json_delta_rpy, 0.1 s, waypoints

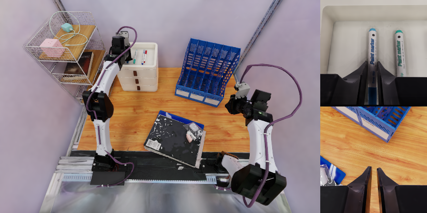R 294 -349 195, 79 21 -58, 25 -97 0, 9. L 631 236 258, 91 -2 -41, -2 -100 0, 12. Camera -114 11 860, 51 2 -86, 2 -100 -1

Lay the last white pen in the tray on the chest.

{"right": {"position": {"x": 0.1, "y": 0.1, "z": 0.1}, "rotation": {"roll": -0.1, "pitch": 0.5, "yaw": 0.4}, "grip": 0.09}, "left": {"position": {"x": 0.1, "y": -0.4, "z": 2.9}, "rotation": {"roll": 0.1, "pitch": 0.1, "yaw": -0.6}, "grip": 0.00}}
